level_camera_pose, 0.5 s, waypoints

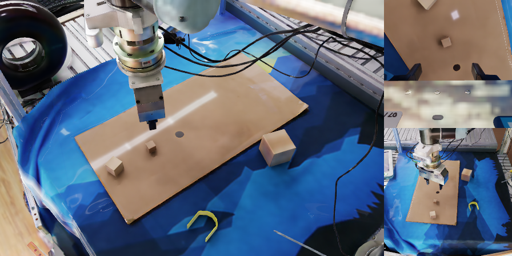R -90 560 471, 0 100 0, -21 0 98, 75. Camera 712, 1 80 60, 100 -1 0
R478640368500600500479500598075

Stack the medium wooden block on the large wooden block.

R457654353500600500423500564060
